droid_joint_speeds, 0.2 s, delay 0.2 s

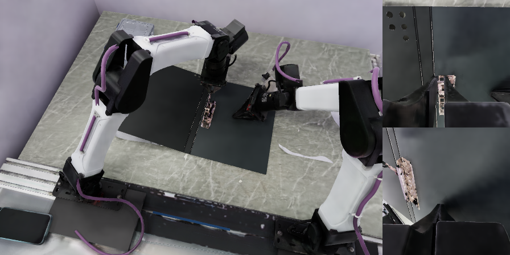R joints 19 116 60 -4 -37 37, 342 -63 14, 20 70 -68, -5 -69 -72, 0. L joints -37 131 110 -52 -12 -32, 400 31 53, 35 -1 -94, -5 -100 -1, 9. Camera -107 -7 717, 46 10 -88, 21 -98 0

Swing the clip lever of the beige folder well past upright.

[0.00, 0.00, 0.00, 0.00, 0.00, 0.00, 1.00, 0.00, -0.02, -0.04, -0.04, 0.06, -0.02, 0.56]
